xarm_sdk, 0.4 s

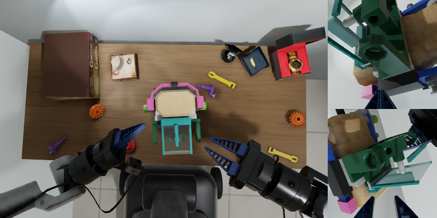R 240 -93 303, 49 87 -8, -83 49 27, 21. L 281 86 278, 54 -80 26, 54 9 -84, 0. Camera 292 5 858, 6 4 -100, 1 -100 -4
right.set_servo_cartesian([240.1, -92.7, 302.6, 107.4, 73.6, 167.5])
right.set_gripper_position(179)
left.set_servo_cartesian([280.7, 85.7, 277.9, -72.8, 28.7, -137.8])
left.set_gripper_position(0)

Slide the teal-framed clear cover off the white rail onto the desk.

right.set_servo_cartesian([241.8, -88.2, 306.5, 205.7, 85.7, 266.7])
right.set_gripper_position(175)
left.set_servo_cartesian([280.7, 85.7, 277.9, -72.6, 28.7, -137.8])
